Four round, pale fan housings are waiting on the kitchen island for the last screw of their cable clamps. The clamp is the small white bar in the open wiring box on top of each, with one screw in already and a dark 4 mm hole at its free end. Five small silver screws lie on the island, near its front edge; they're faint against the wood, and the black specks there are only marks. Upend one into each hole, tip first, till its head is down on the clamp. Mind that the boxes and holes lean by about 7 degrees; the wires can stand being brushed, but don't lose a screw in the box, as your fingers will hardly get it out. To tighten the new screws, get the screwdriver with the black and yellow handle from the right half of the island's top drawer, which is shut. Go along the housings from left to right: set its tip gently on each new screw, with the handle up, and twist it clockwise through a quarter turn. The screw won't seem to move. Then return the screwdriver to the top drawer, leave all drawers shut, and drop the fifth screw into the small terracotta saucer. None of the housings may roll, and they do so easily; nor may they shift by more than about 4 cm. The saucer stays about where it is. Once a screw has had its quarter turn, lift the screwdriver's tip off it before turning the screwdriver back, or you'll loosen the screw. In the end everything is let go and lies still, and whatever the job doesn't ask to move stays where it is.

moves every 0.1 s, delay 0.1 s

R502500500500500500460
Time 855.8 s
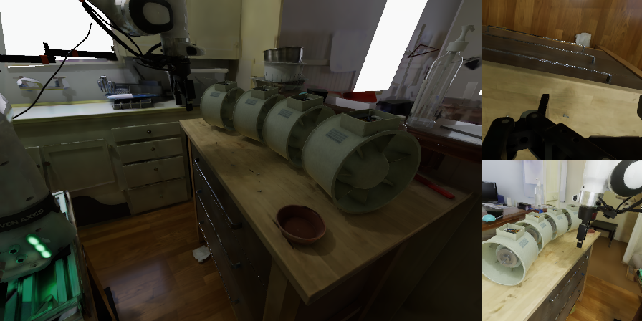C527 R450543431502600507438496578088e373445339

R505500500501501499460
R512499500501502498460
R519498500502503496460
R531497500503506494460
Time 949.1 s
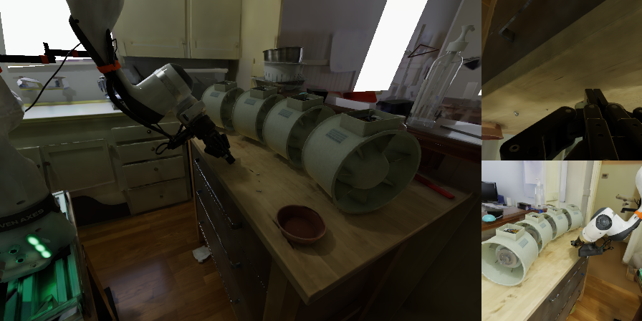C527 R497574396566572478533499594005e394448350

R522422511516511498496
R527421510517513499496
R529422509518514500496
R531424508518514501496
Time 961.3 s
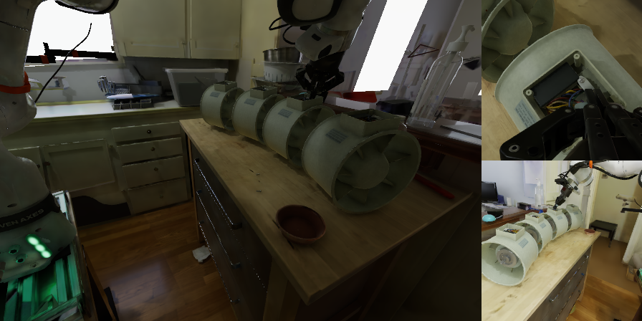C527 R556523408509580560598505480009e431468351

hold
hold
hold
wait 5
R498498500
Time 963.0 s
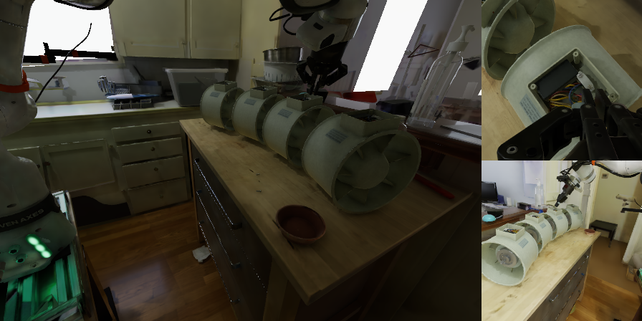C527 R555519405509579560598505479010e430466349

R503497497
R503500501
R503500502
R503500502
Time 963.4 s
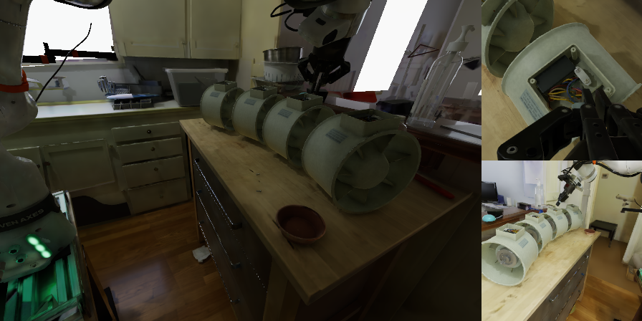C527 R555517403509579560598505479010e430466349

R503500502
R503501502
R503501502
R503502501
R503503501
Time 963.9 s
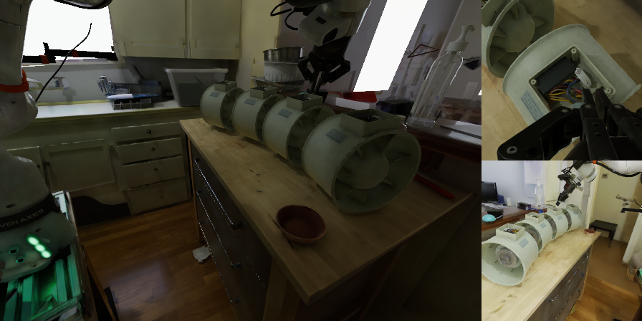C527 R555517403509579560598505480010e430466349

R503503501
R502502501
hold
hold
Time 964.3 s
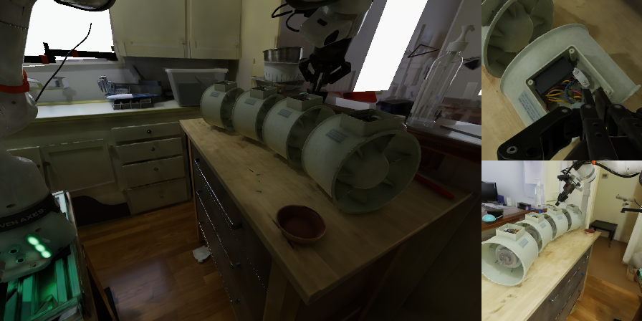C527 R556518403509579560598505480010e431467349

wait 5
R497496498
R494492498
R488485497497499498510
R482478496495498497510
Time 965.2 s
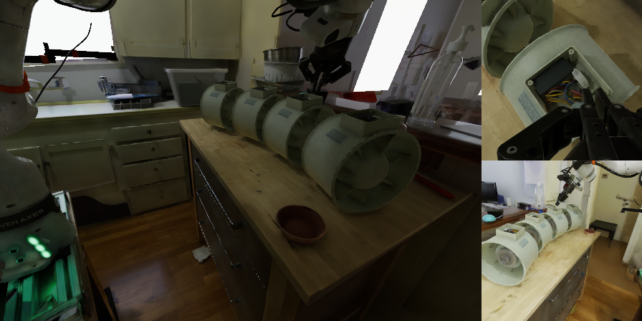C527 R556517403509580560598504480011e431467349

R473472495490496495508
R466469495487494494500
R461473495484493492500
R459478495482492491500
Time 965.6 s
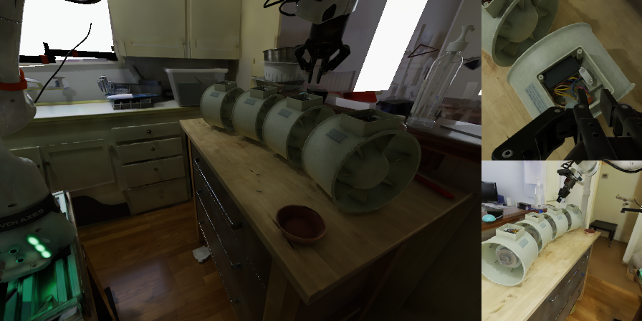C527 R552509402511585551599496485021e426463350

R458485495481492490500
R459490494481491489500
R462495494482491488500
R463498494482491487500
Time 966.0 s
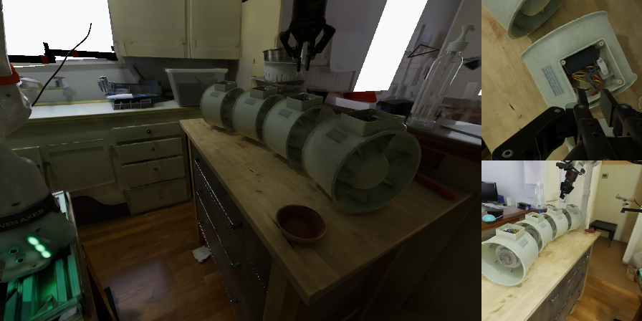C527 R543503401516593533599484497021e416456351

R464502493483490486500
R463505494483489485500
R462508494484488485500
R461510495484487484500
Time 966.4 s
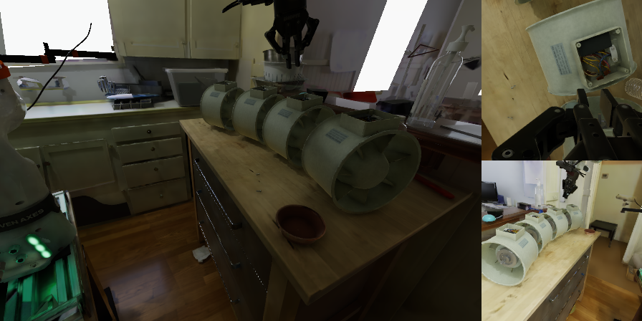C527 R536502399526595515595472511021e405451350

R460514495485486484500
R459516496485485484500
R459520496486484484500
R460522496487483484500
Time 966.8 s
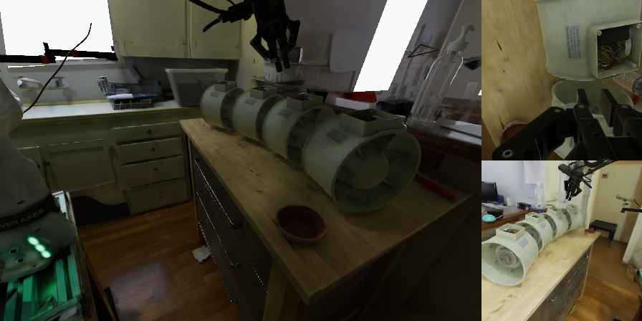C527 R529504396539592501588462529021e394447346

R461525495488482485500
R462527495488482485500
R464529495488481486500
R466531495488480487500
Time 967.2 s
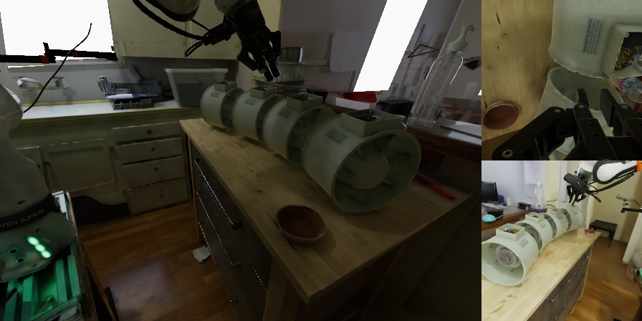C527 R523510394553585495575456549021e384445341

R468533495489479488500
R471535494489479489500
R473536493489478490500
R475537494489477491500
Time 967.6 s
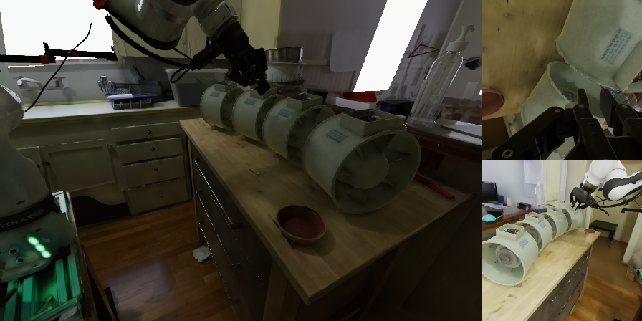C527 R518519392564577495559456568021e378445338

R477539495489477492500
R479540495488477493500
R482541496488477495500
R485542498488477496500
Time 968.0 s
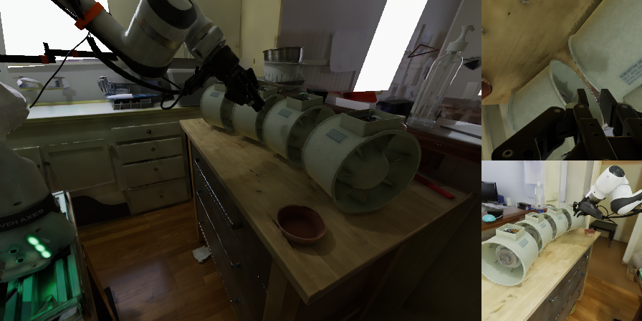C527 R516529388571570498539463584021e377445338

R489545499487477498500
R492547501487477499500
R496549502486477500500
R501548504486477501500
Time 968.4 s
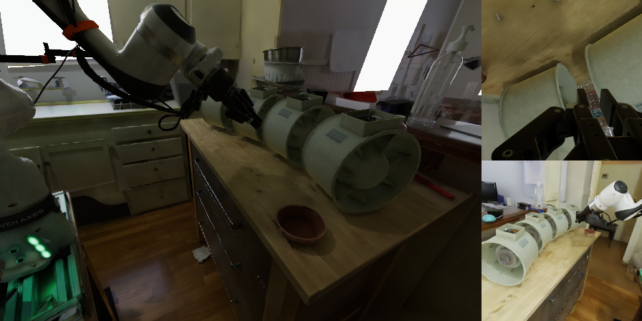C527 R515541384574567501519477596021e381445339

R505545506488479502500
R505542509490482503500
R503537511493485504500
R498528512496489504500
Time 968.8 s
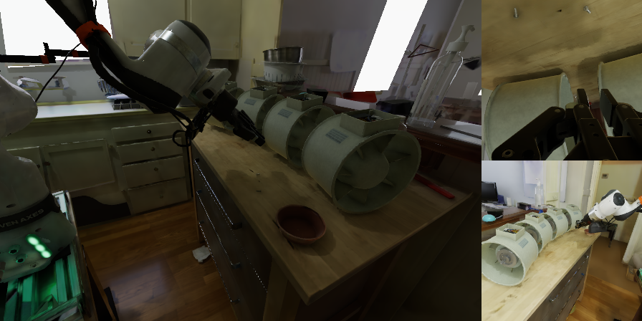C527 R519552381576565502503493600021e391446342

R496524511498491504500
R493521511499492504500
R492519510499492504500
R491519510499493504500
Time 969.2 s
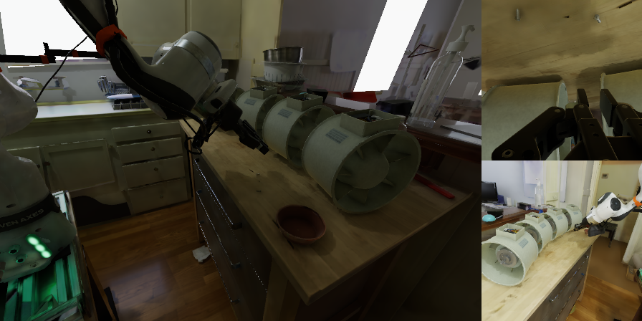C527 R521557381575566503497499600021e398448343

R490518510500493504500
R489515511500494504500
R489515511501495504500
R488515511501496504500
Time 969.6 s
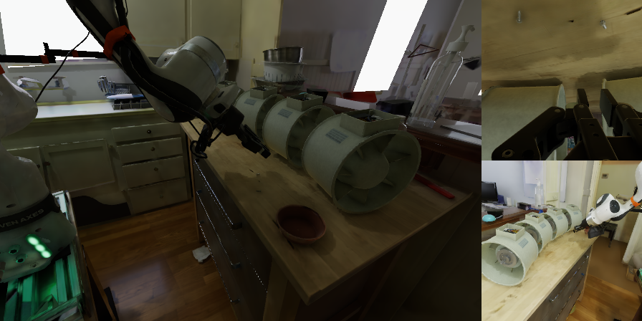C527 R522560380575566504494501600021e400449344

R488516511501496504500
R487514510501496504500
R487512510501496504500
R487509510501497504500
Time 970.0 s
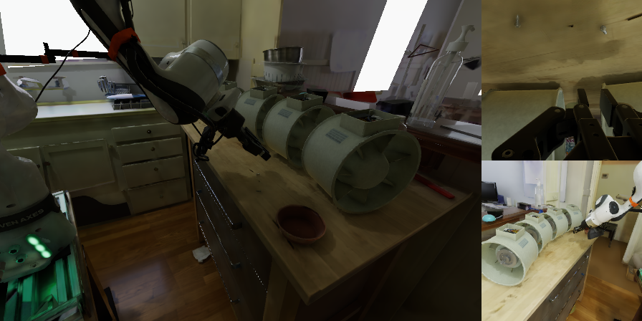C527 R523562381575566504493502600021e402449344

R487508510502497503500
R486508510502497503500
R486508509501497504500
R487507507501497504500
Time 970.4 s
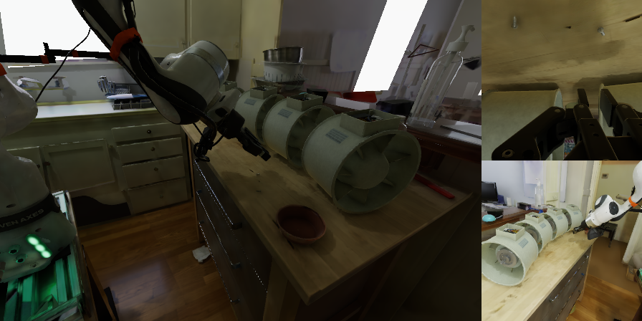C527 R523563382575566505492501600021e402449344

R489506503501498504500
R491504500
R494502498
R496500498
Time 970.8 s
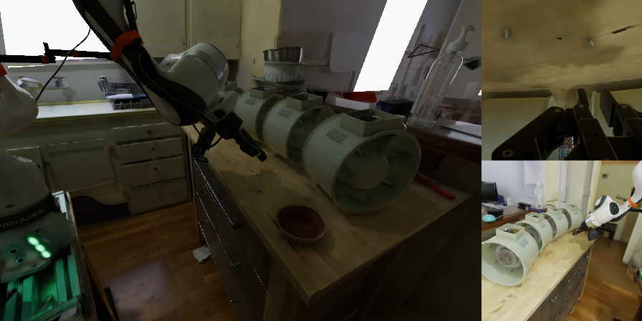C527 R520564383573568507490500600021e403449344

R498499499
R499498500
R500497500
R500497500
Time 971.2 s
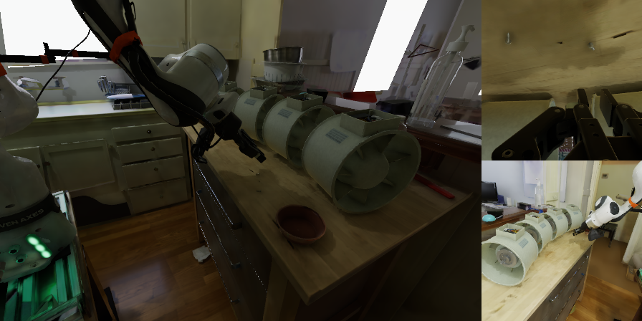C527 R520565383572569507490500599021e403449344

R499497500
R499498499
R499498499
hold
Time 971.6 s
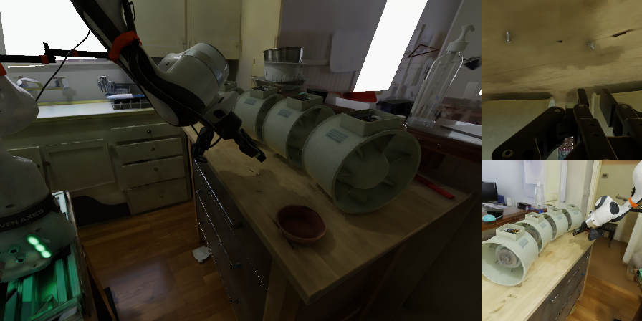C527 R520565383572569507490500599021e402449344

hold
hold
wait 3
R499510499e505502502
R495530498e514506505
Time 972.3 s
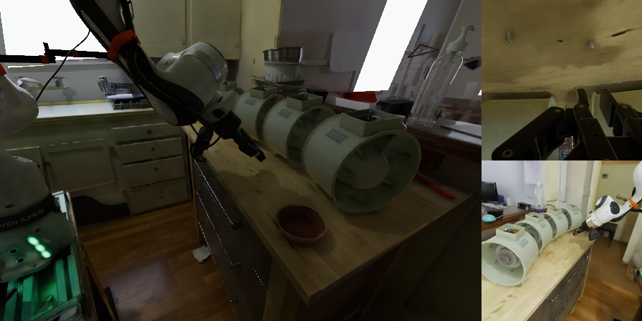C527 R519564383572569507490500599021e402449344

R493547499e523510508
R495550502e527511510
R499538505e524510508
R504522506
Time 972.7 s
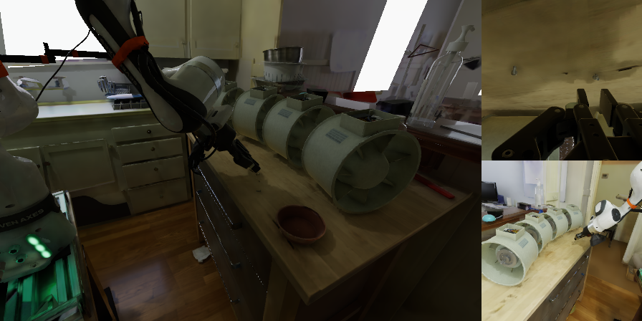C527 R516574381572569507489501599021e405450345

R507510506
R508503504
R508501504501501497500
R508501504
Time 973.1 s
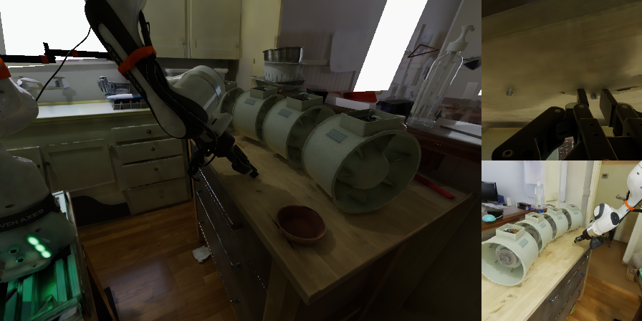C527 R515578382571570507489501599021e408451346

R507502504
R505503503
R504503502
R503502501
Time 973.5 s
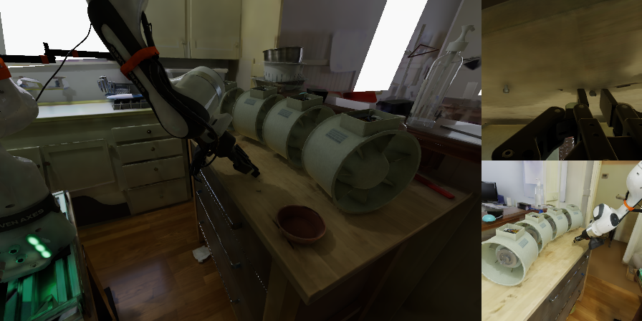C527 R516578383573568507490501600021e408452346

R501501501
hold
hold
hold
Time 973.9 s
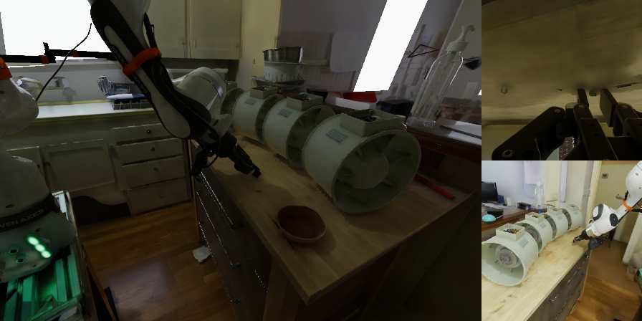C527 R517578383573568507490500600021e409452347

R499501500500500501480
R499501500500500501480
R499501500500500501482
R499501499500500501491
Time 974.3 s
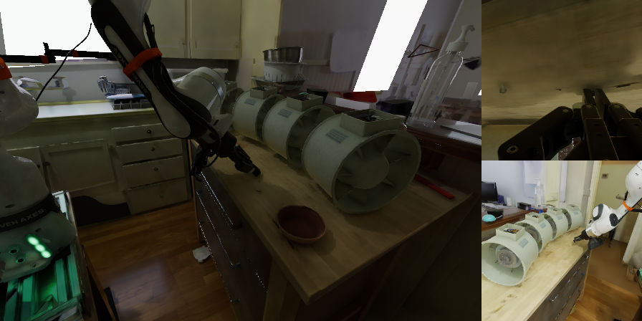C527 R517578383573568507490500600007e409452347

hold
hold
hold
hold
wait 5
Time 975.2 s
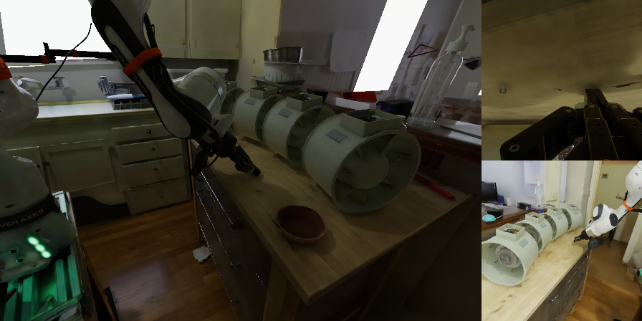C527 R517578383573568507490500600005e409452347

hold
hold
hold
R499497500
R499492500
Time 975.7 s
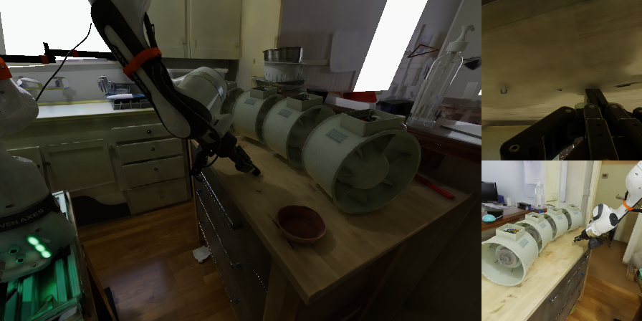C527 R517578383573568507491500600005e409452347

R499483499501501500496
R500475497502503500496
R500465495505507499496
R501457493507510498496
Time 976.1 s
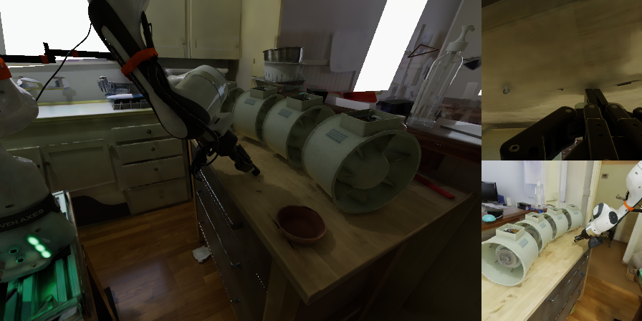C527 R517577382571570506493498600005e408452346

R500456491510514498496
R497459488511518498496
R494463485512520499496
R492466483512521500496
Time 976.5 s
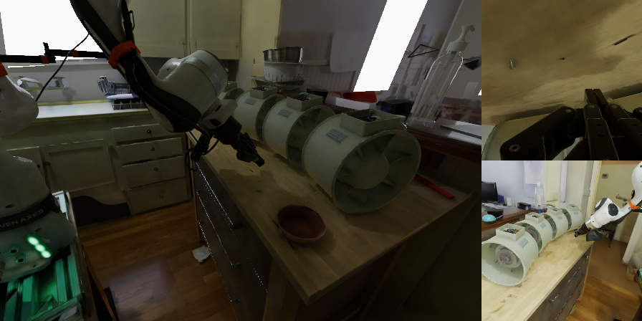C527 R519567381571570503508487599005e403450344

R492467482512522501496
R492466480512523502496
R492466480512523502496
R491466479511523503496
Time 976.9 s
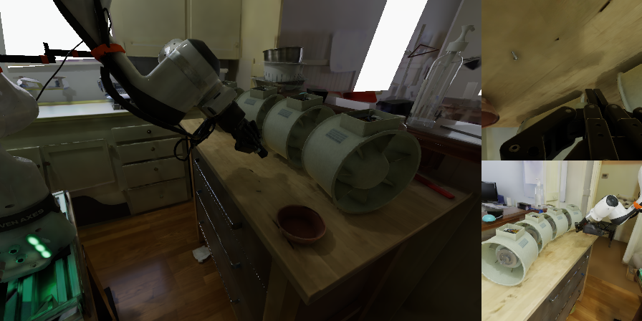C527 R521559378568573499531473591005e397448342

R490467478510524503496
R490469478509524504496
R489470480508523505496
R488470483508523507496
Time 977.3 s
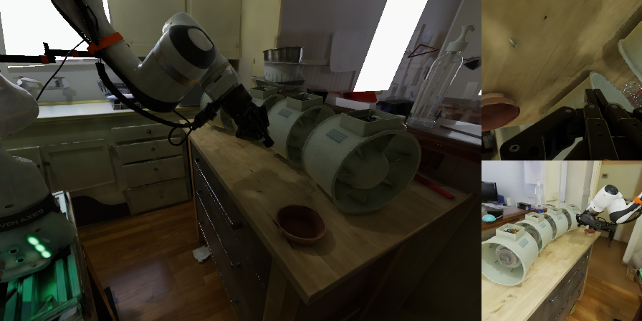C527 R523549373565576494552461576005e391446341

R488470485509522508496
R490469487509522508496
R494467487509522509496
R496467488510522510496
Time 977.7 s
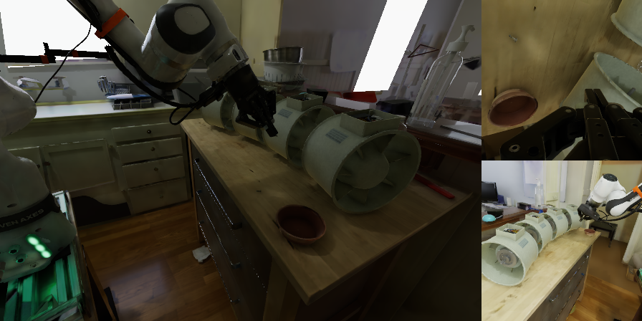C527 R524540369558581491569456557005e385445340

R498466490511522511496
R500466491511521511496
R501466492512520512496
R503467493513520513496
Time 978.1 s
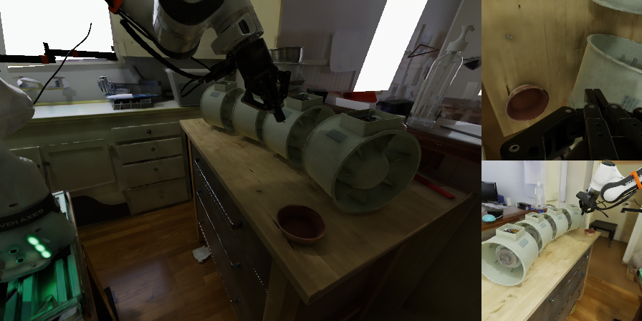C527 R526529365550586491583456534005e384445339

R505468494514519513496
R509470495514519513496
R512472496515518514496
R514474497516517514496
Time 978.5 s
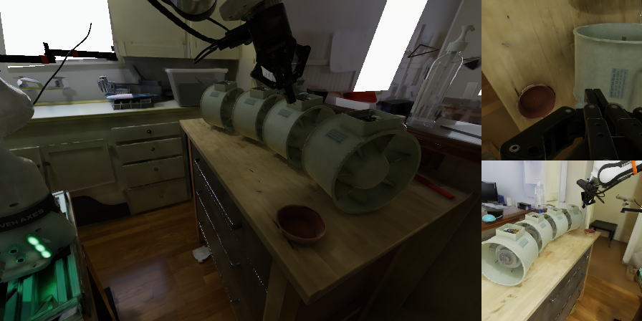C527 R530518360541591497591459510005e387446339

R517475498517516514496
R519476498517516513496
R522478497518515512496
R524480496519515512496
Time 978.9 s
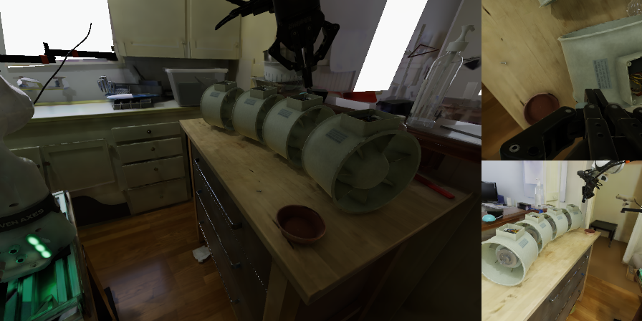C527 R537509357534594509594467488005e395447340

R526484495520514511496
R529487495520514510496
R532492495521513508496
R534497496521513507496
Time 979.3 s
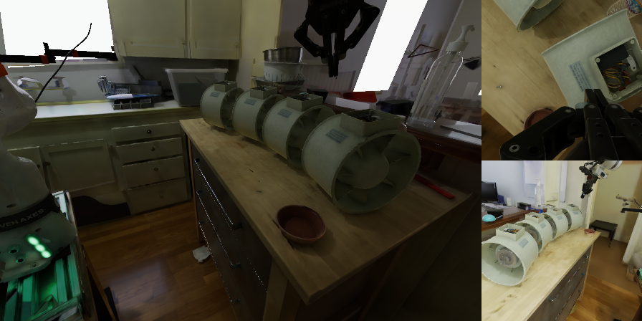C527 R547504353532592524592476468005e406450340

R535504496521512506496
R536509496521512505496
R524508501515508505496
R522512504513507504496
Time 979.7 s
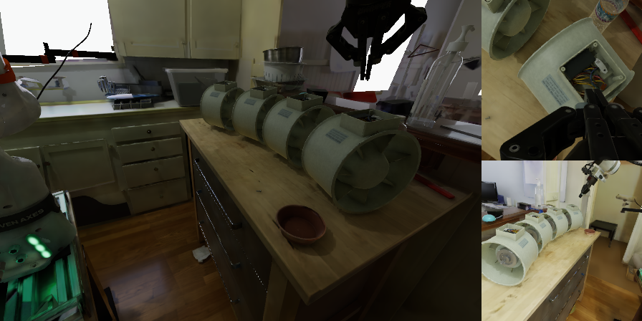C527 R560505348536585538586484452005e416455339

R520512508512506503496
R519512509512505503496
R513509510509504503496
R510508510507503503496
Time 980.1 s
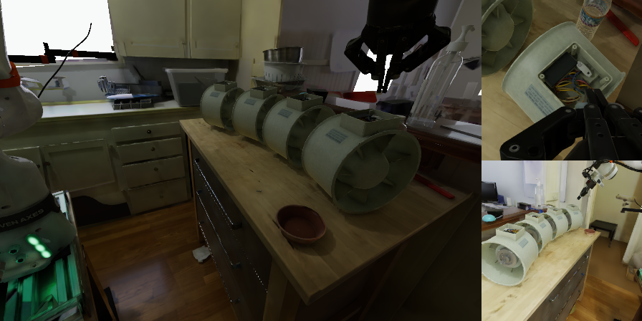C527 R567510345539581544583490445005e422459338

R508507513506502502496
R506506514506501502496
R504505514506501502496
R503505514506500503496
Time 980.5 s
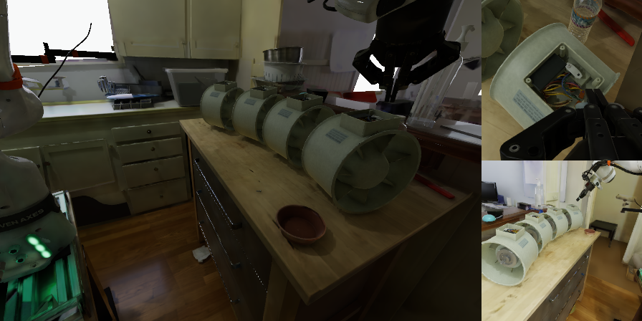C527 R571513345542579546581491441005e425461337

R501503514505500503496
R500503515504499503496
R500503516504499502496
R499503517504499502496
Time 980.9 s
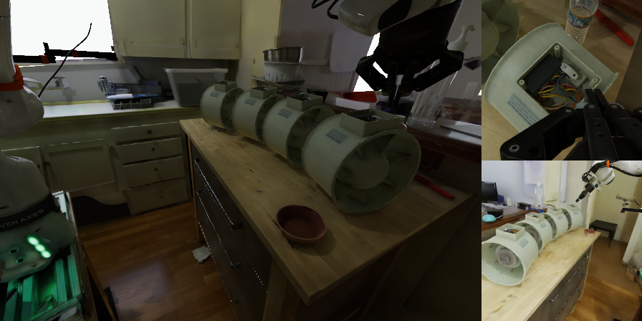C527 R573515344542578547580492440005e427462337

R498502516503499503496
R496501516503498503496
R495499516503498503496
R495497515503498503496
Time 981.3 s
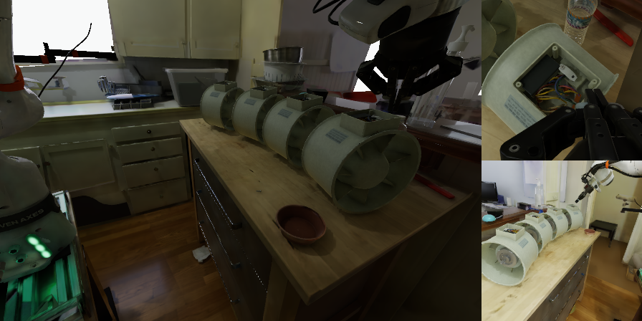C527 R574517345543577547579492440005e428463337

R495497515503498503496
R495497515503498503496
R495497513503499503496
R494498509502499503496
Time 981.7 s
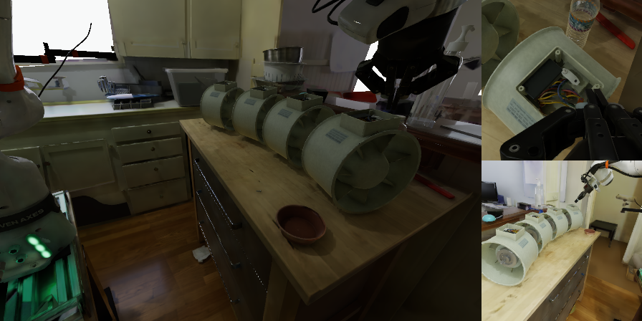C527 R574516347542577548580493440005e428463337

R495499505502500503496
R496499501
R497500500
hold
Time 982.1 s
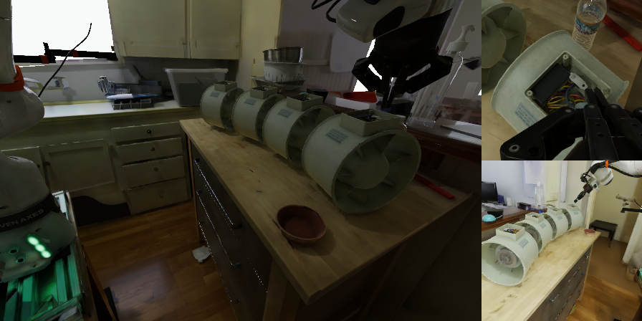C527 R573516348540577549580496441005e428463337

hold
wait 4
R502505504e502501501
R506515513502500501496e507506503
R508520517502501502496e510508504
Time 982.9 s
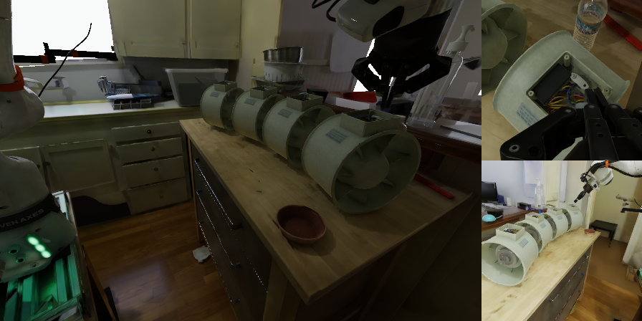C527 R572516349540577550580497441005e428463337

R508518513e509507504
R508512507
R508504502
R508500501
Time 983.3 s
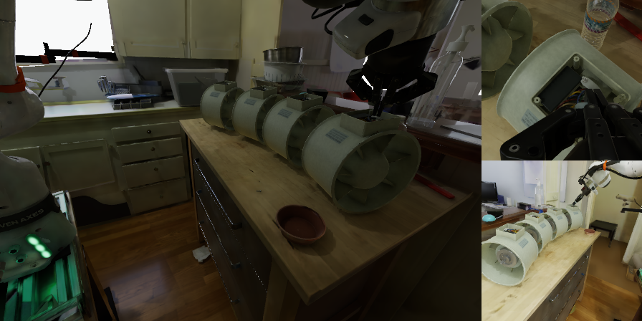C527 R573521353537577551581500441005e429465337

R508498501
R507499501
R507500500
R505502500
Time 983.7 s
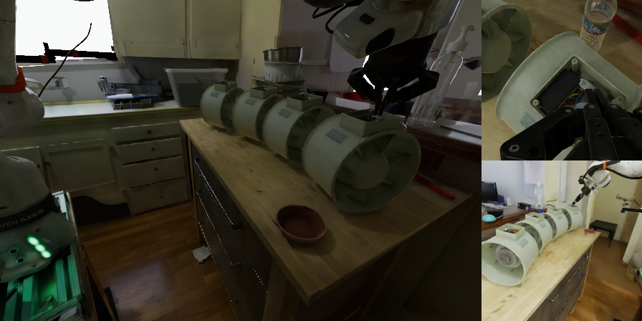C527 R573520353538577551580500440005e430465338

R504502500
R502502499
hold
hold
